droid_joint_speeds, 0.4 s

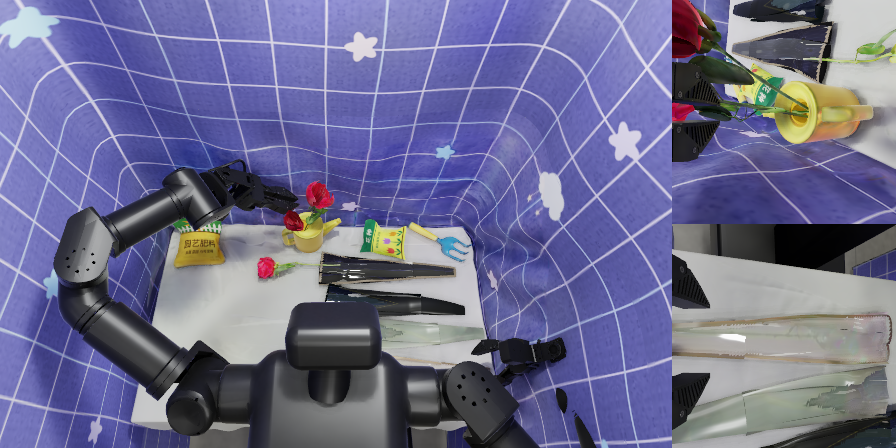R joints -95 -144 116 -129 -10 -16 80, 112 -393 101, 1 48 -88, 100 -2 0, 62. L joints 47 130 47 -104 -97 -21 32, 523 107 262, 21 -70 -68, 97 23 6, 15. Camera -101 -5 1235, 50 -1 -87, 0 -100 1

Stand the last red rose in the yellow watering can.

[0.00, 0.00, 0.00, 0.00, 0.00, 0.00, 0.00, 0.42, -0.10, -0.09, -0.08, 0.03, 0.56, -0.43, -0.17, 0.86]
